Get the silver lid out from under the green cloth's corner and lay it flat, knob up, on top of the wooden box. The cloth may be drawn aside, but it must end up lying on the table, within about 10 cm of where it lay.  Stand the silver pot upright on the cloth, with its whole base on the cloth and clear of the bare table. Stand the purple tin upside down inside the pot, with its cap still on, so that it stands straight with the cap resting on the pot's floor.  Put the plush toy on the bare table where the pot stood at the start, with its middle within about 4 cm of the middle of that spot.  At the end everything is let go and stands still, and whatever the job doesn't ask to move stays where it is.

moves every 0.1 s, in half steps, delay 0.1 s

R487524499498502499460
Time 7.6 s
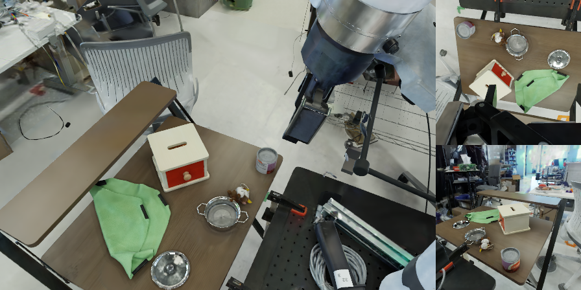C547 R528581340487596523465517408089e649533280

R473548497498502499460
R448594493496506498460
R429628489494510498460
R414656483491512496467
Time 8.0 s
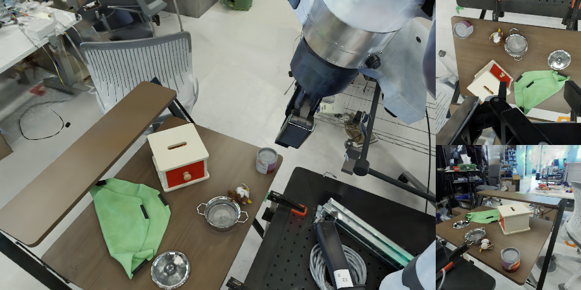C547 R523591340487597523464517408058e644530282

R407668483487516495476
R405672484485518494485
R403670487485520494495
R401670487483520493500
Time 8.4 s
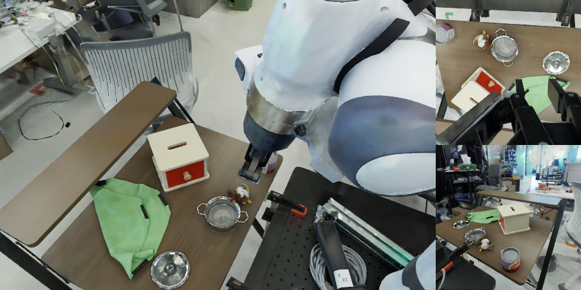C547 R513612338491598520459514410034e630522287

R400670486483522493500
R397670487483522495500
R392668489483522495500
R389670490483520495500
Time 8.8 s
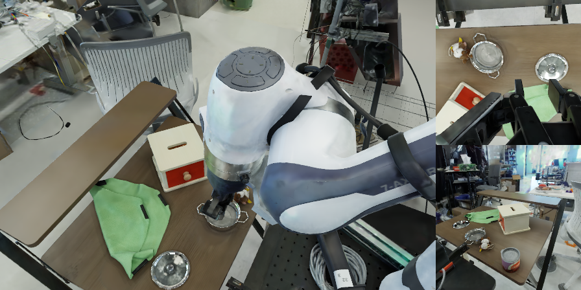C547 R499640335495599513450509414035e601515301

R387672491483520495500
R385674490484520496500
R385676490484520496500
R388672492486518496500
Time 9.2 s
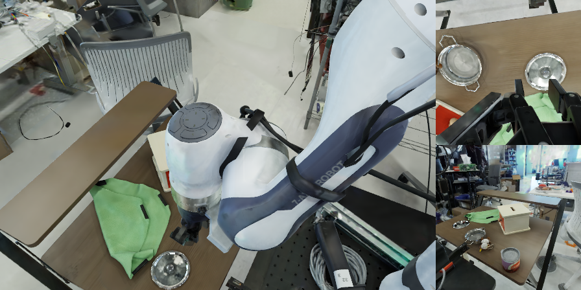C547 R486664333498600506443504418035e574521317

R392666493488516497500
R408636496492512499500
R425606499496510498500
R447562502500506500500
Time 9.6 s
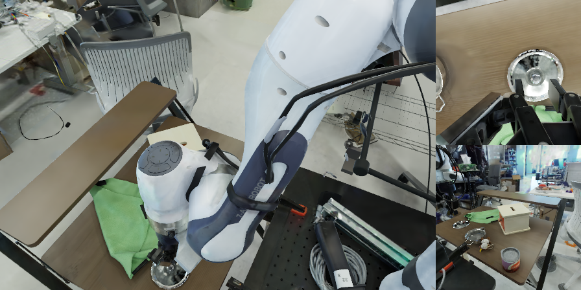C547 R475686331501600499438500421035e554534328

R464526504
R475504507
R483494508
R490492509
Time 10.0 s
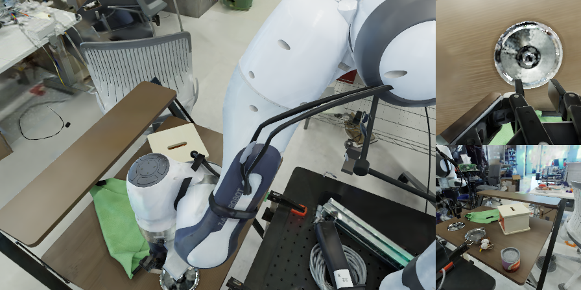C547 R471691331500600498438499422035e549539330

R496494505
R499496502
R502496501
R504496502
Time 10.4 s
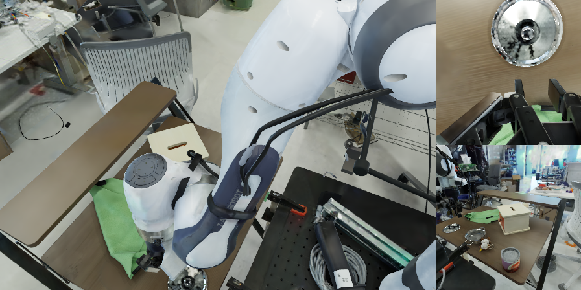C547 R470690332500600500437500422035e548539330

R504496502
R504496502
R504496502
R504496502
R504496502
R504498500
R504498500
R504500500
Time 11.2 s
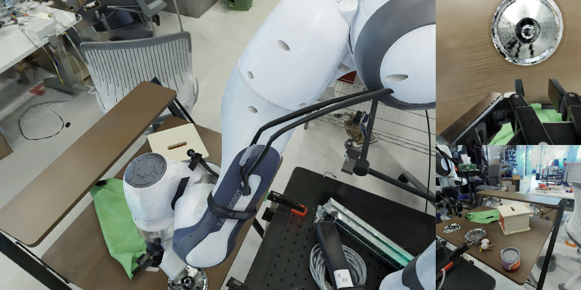C547 R470690332500600500437500422035e549539330

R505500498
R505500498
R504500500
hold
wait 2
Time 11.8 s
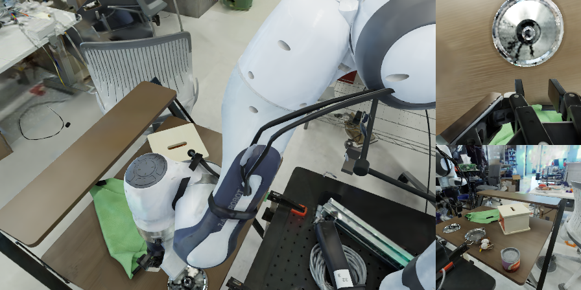C547 R470690332500600500437500422035e549539329

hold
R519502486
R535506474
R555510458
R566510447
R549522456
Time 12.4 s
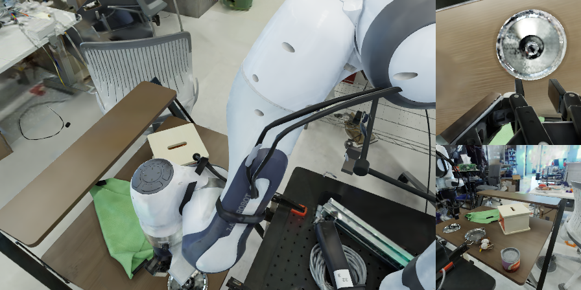C547 R476691329502600500438501422035e549538328

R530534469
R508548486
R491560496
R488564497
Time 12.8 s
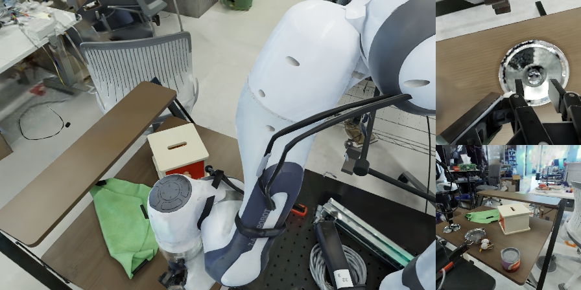C547 R483695325502600501438502422035e549538326

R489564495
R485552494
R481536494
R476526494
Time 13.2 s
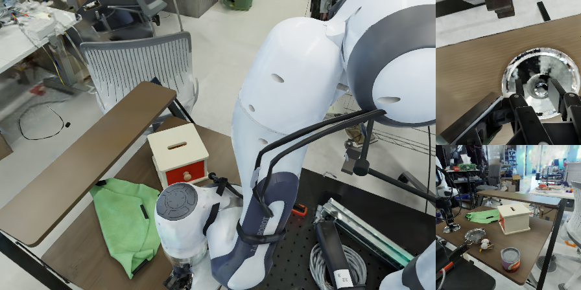C547 R485701325502600501438502422035e546540326

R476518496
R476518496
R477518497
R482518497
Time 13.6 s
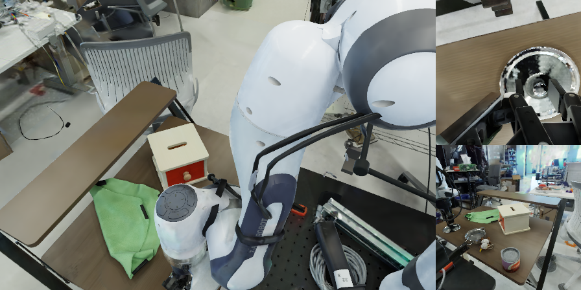C547 R483701324501600501437501422035e545541326

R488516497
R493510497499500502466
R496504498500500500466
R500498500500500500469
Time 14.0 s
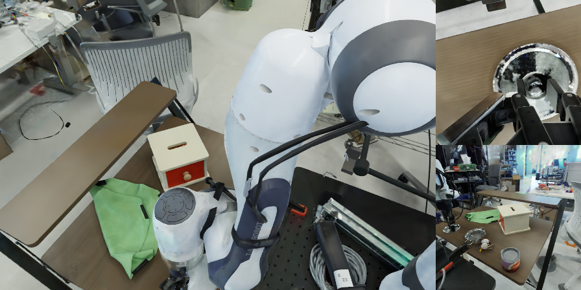C547 R481703324500600500437500422022e543543326

R503500499500500500479
R504484500500500500483
R504466500500500500483
R504452500500500500483
R505440498
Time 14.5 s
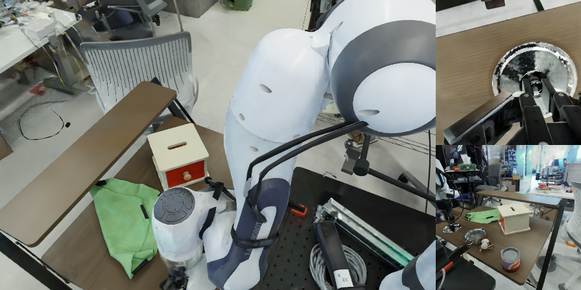C547 R480703324499600500437500422017e543543326

R509444499
R515454500
R522464500
R524472499
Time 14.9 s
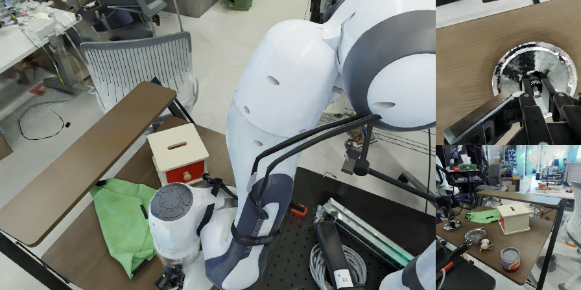C547 R479699324498600501438499422017e545541326

R524476499498502495490
R522476499
R517476501
R511480500
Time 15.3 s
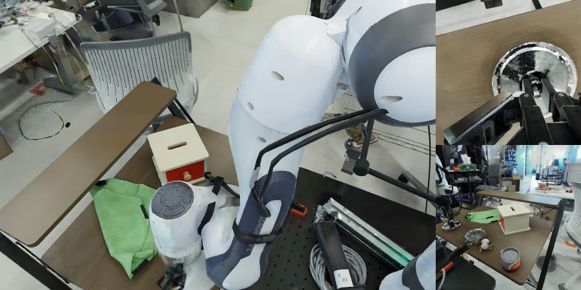C547 R480698324499600500437500423017e546540326

R506488500
R503496499
hold
R498506499
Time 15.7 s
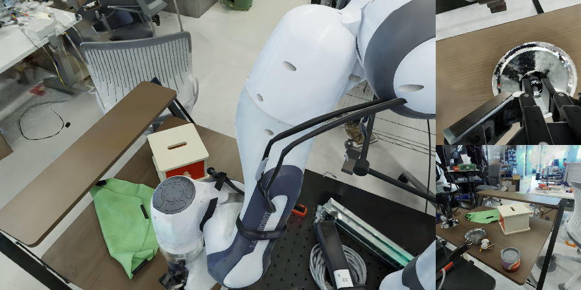C547 R482695324500600500437500423017e549537326

R496506500
R496506500
R496506500
R496506500
R496506500
R496506500
R496506500
R496506500
R495504502
R493504501
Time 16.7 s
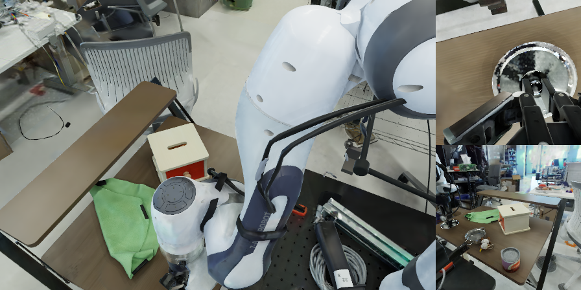C547 R482696324500600500437500422017e548538326

R495502502
hold
hold
hold
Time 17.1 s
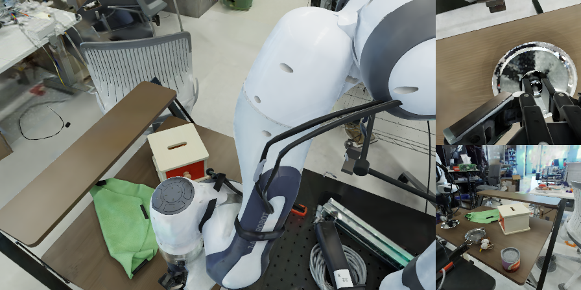C547 R481696324500600500437500422017e548538326

hold
R498488525
R494478550
R488450590
R486426620
R487402640
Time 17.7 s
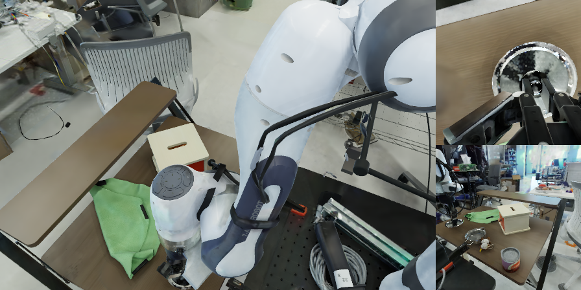C547 R479693334499600500437499423017e551537330

R487386649
R490384648
R489386645
R487398644
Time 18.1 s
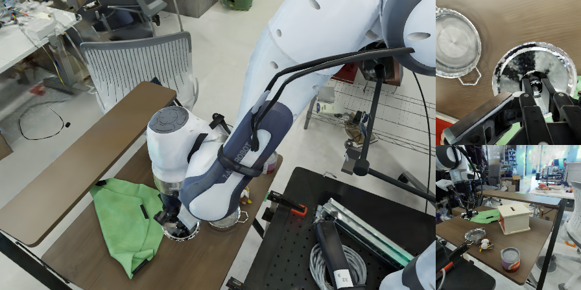C547 R476680357499600500436499423017e558534335

R483410647
R481426653
R479440658
R475468663
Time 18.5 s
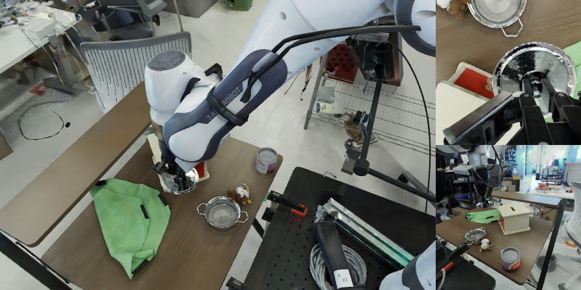C547 R474665384499600501437500423017e563534341

R471492670
R470528652
R470552633
R473570584
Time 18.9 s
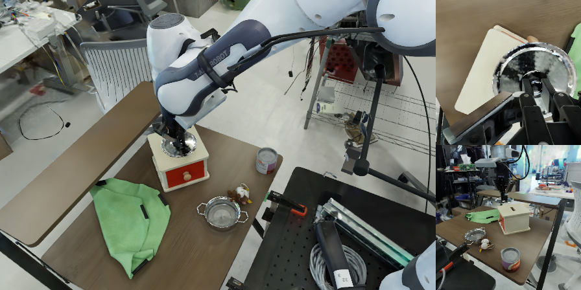C547 R472664408499600501437500423017e561540349

R479574545
R485564515
R492548503
R494524504
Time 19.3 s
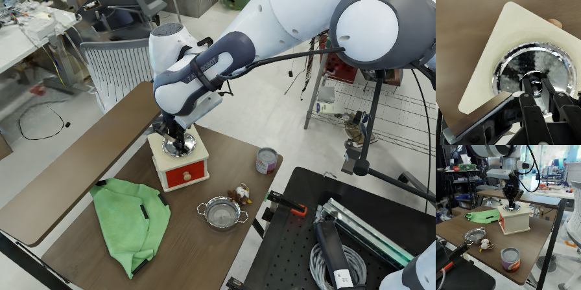C547 R471675412500600498437498423017e557549355

R493508506
R496506505
R496506505
R496506505
R496506505
R496506505
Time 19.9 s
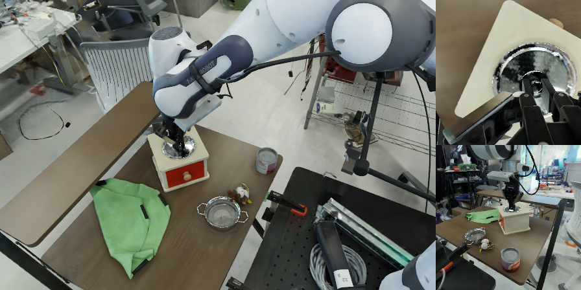C547 R470675413500600499437499423017e557550355

R498506504
R498506504
R501506503
R501506503
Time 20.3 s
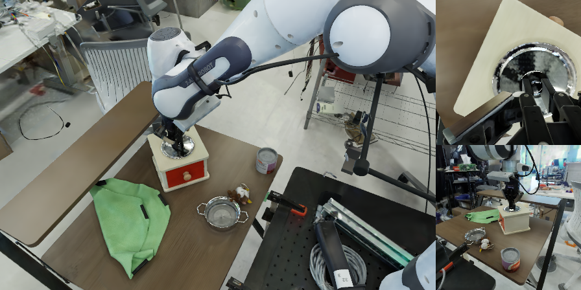C547 R470676413500600500437500422017e556550355

R501506503
R503506503
R504504502501502498517
R504504502501502498517
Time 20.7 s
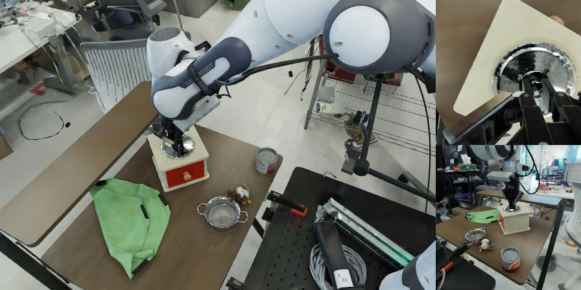C547 R470676413500600500438500422017e556550355

R504484500500502500526
R505464498500502500518
R520442467500502500509
R535420439
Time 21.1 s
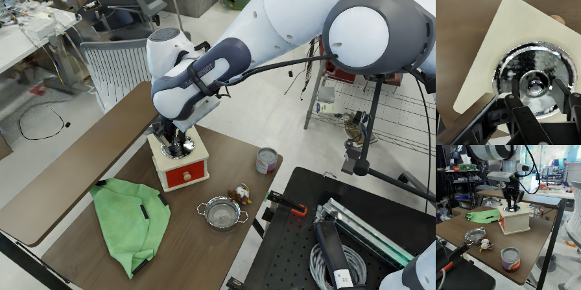C547 R469675413500600500438500422044e557548354

R560426389
R582438348
R598474324
R608506317
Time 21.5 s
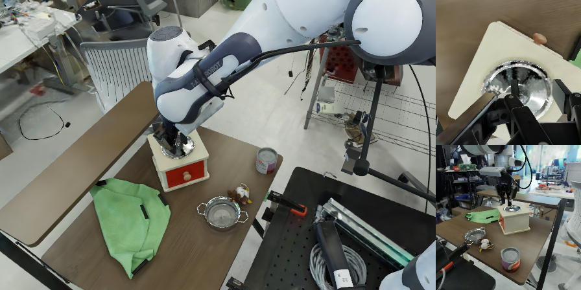C547 R473670402500600501438500421044e559542349

R611538325
R609558335
R601564354
R592564370
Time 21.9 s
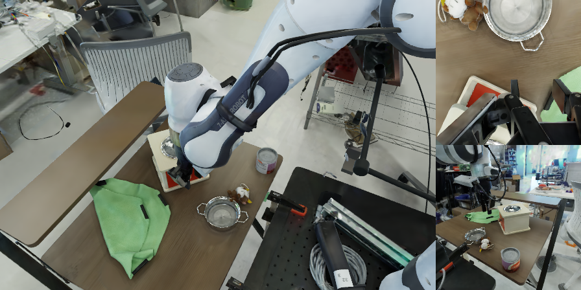C547 R485681375499600499438499421044e562535341

R575542399
R561522422
R541500454
R527486477
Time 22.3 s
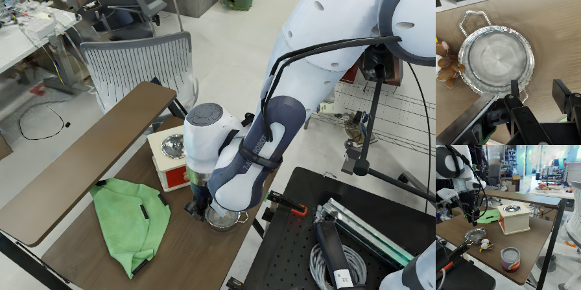C547 R493690363500600499438499421044e560534339

R518478493
R517476496
R514476497
R513480495
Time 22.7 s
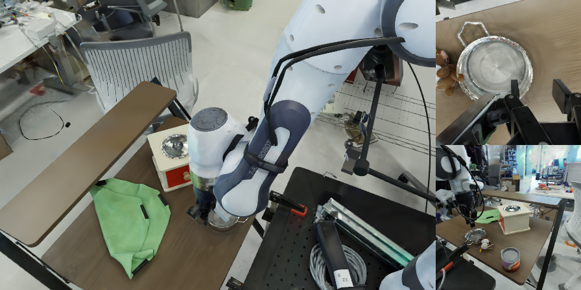C547 R495690362500600500437499422044e561533338

R509488495
R504496495
hold
R498506499
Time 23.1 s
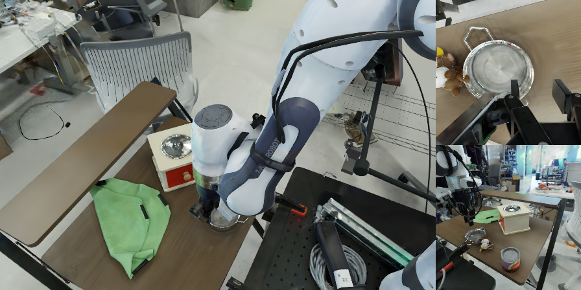C547 R496687361499600501437500422044e563531336

R496506500
R496506500
R496506500
R496506500
R496506500
R496506500
R496506500
R496504500
R497502501
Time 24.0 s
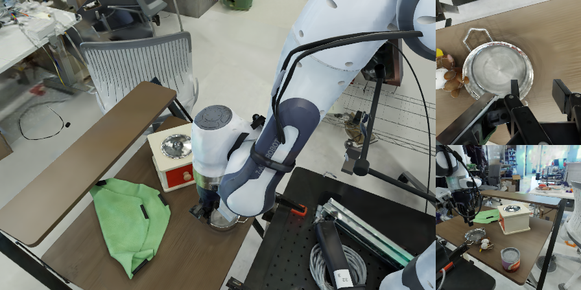C547 R496687361500600500437500422044e562531336

R497502501
hold
hold
hold
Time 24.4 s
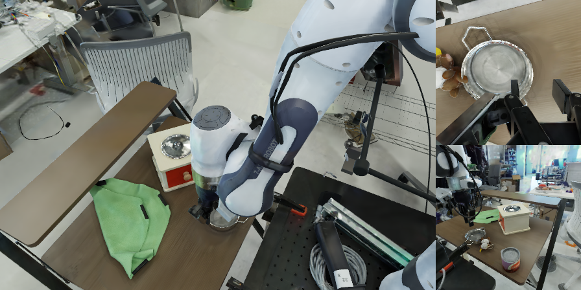C547 R496688361500600500437500422044e562532337

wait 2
R497520503
R491540507
R491560507
R492574508
R495572507
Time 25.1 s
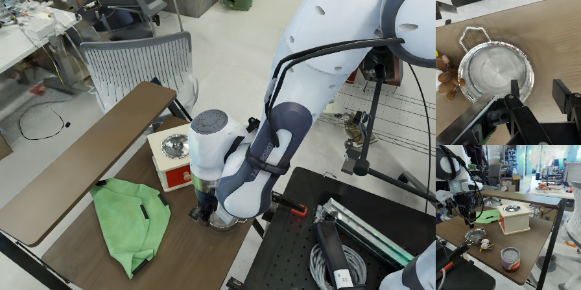C547 R496693361501600499438500422044e559535339

R498562504
R498540506
R495520507
R494506508
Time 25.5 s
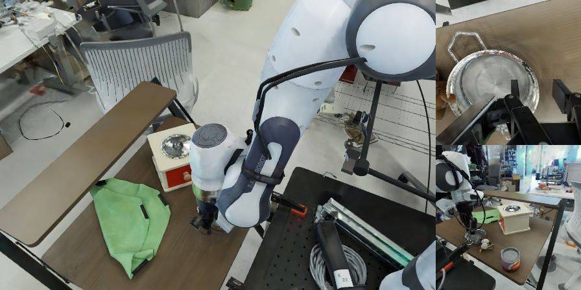C547 R496701360502600499438500422044e554540341

R493500510
R497500507
hold
R502502501500500500460
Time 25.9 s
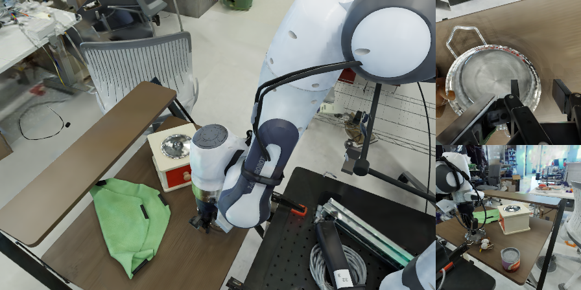C547 R495701362500600500437500422044e553541341

R503502497500500500460
R503502497500500500461
R503500497500500500470
R503500497500500500479
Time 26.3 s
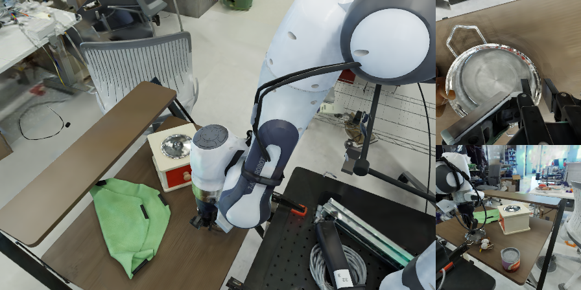C547 R495701362500600500437500422017e553541341

R503500499500500500488
R493484486500500500493
R481470473500500500493
R478454469500500500493
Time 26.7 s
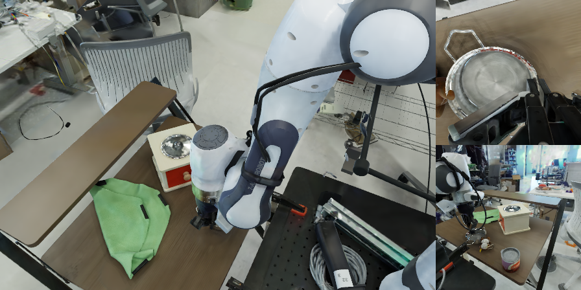C547 R495701361500600500437500422008e553541341

R480442470
R491448479
R503458488
R509468493
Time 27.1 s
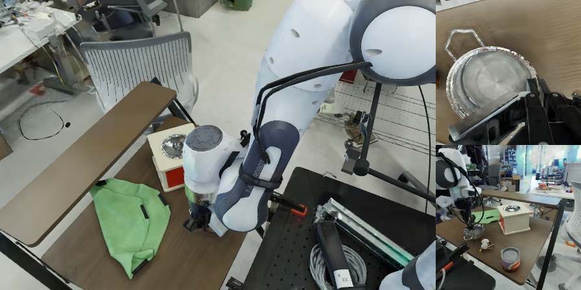C547 R491696358498600501438500422007e554538338

R512478492498502495493
R512480492498502495493
R507482494
R504486495
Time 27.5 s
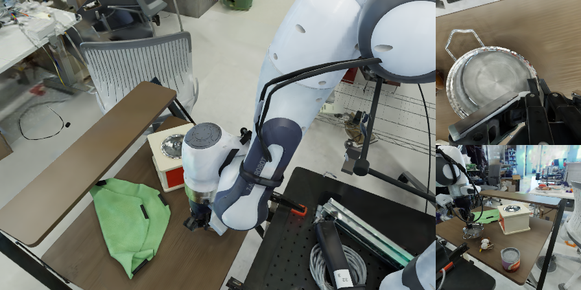C547 R492695357500600501437501422007e555537337

R503490499
hold
hold
R501504503
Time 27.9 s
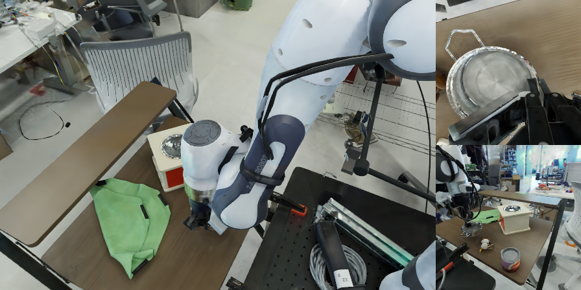C547 R492693357500600501437501423007e556535336

R498504504
R497504501
R497504501
R496504500
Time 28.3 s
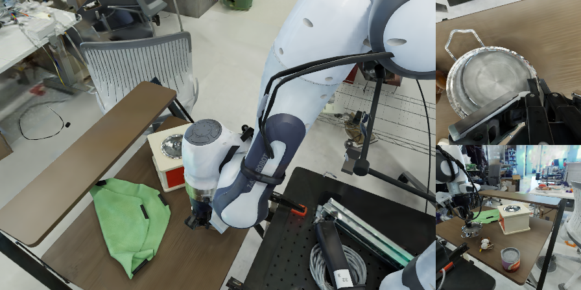C547 R493693357500600501437501422007e557535336

R496504500
R496504500
R497504501
R497504501
R497504501
R497504501
R497504501
R497504501
R497504501
R495502502
R495502502
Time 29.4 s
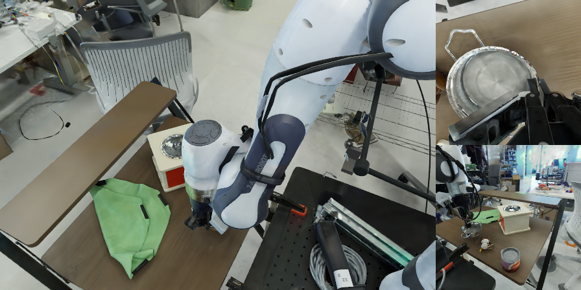C547 R493693357501600500437501422007e556536336

R495500502
hold
hold
hold
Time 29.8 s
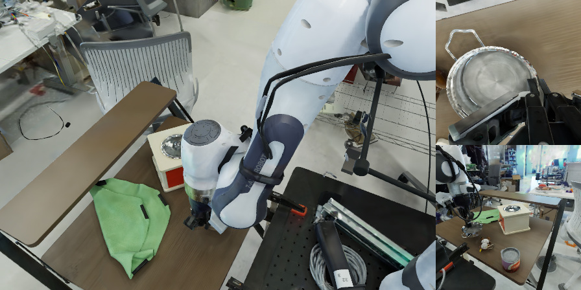C547 R492693357500600501437501422007e556536337

hold
R474496500
R446490499
R399476498
R364466499
R334462497
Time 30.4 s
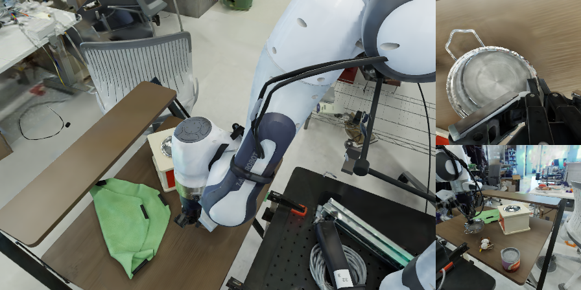C547 R484691358498600501437499422007e554537337

R319466497
R314486499
R311506500
R329540504498504495493
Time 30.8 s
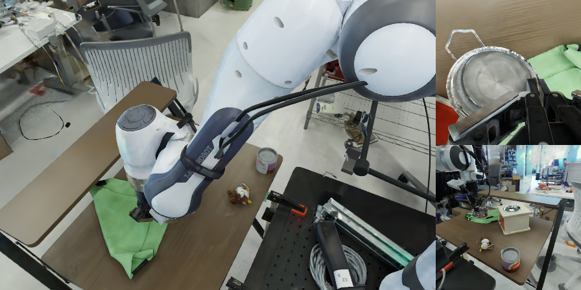C547 R455684357498600501439499421007e546546335

R345566506498506495493
R395586508500506496493
R437592510502506494493
R472578510502506494493
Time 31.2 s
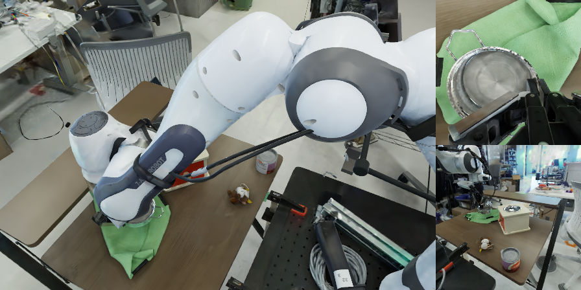C547 R437693356498600498439497421007e536560336

R492560509505504493493
R497530512506504496493
R498512510506504496493
R503510508506504496493
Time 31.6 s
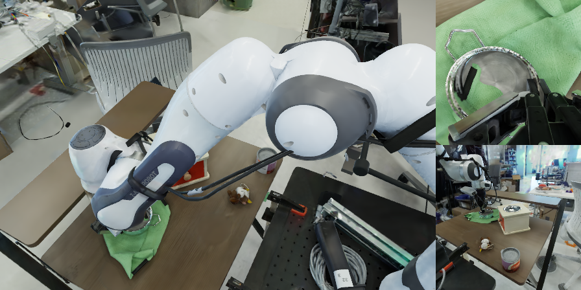C547 R435699356498600498438497421007e533567337

R503510508506504496493
R503510508506504496493
R503510508506504496493
R504510506504502495493
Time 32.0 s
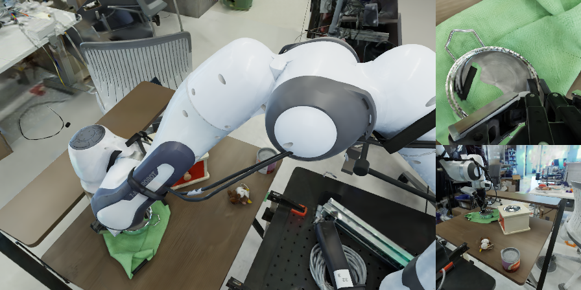C547 R435699357498600498438497422007e533567337

R507508505504502495493
R507508505
R507506505
R507506505
